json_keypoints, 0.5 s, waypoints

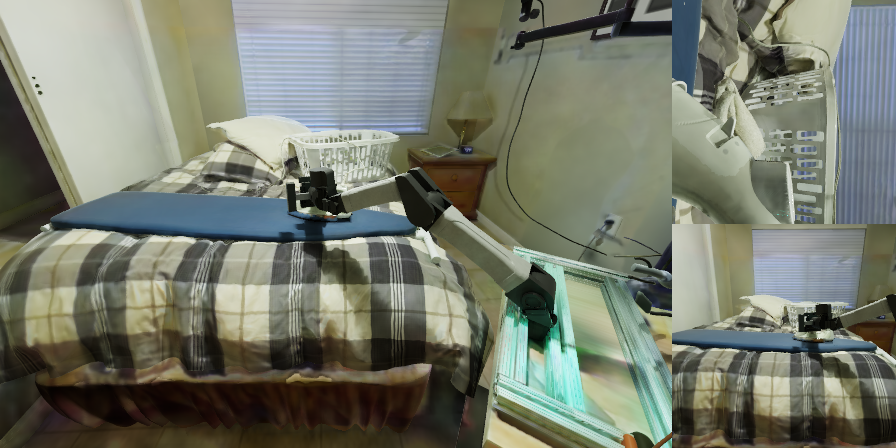R 679 -200 247, 77 -63 -10, 7 -7 100, 54. Camera 129 558 572, 48 -75 -46, -84 -54 1
{"arm": {"points": [586.2, -125.3, 258.9, 676.5, -198.0, 210.6, 681.6, -203.0, 284.2]}}

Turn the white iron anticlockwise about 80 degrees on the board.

{"arm": {"points": [591.1, -138.1, 245.3, 680.7, -212.2, 197.7, 684.9, -217.4, 271.8]}}
